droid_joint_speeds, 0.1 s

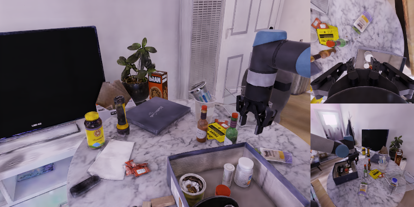R joints -198 -89 120 -122 -90 91, 464 -9 209, 0 0 -100, -95 32 0, 54. Camera 265 604 582, 66 -60 -44, -69 -73 -3

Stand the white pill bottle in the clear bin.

[-0.01, 0.01, -0.01, 0.03, 0.02, -0.03, 0.37]
